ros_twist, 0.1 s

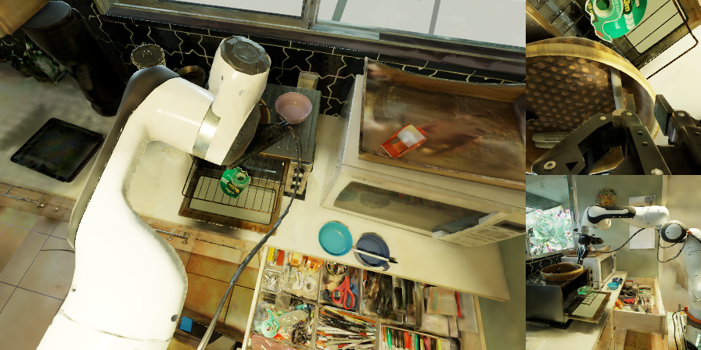R 675 119 349, 12 34 -93, -85 53 8, 25. Camera 362 -122 882, 43 16 -89, 34 -94 0

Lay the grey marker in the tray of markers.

twist: {linear: {x: 0.025, y: 0.020, z: -0.008}, angular: {x: 0.00, y: -0.05, z: 0.09}}
gripper: {position: 0.024}
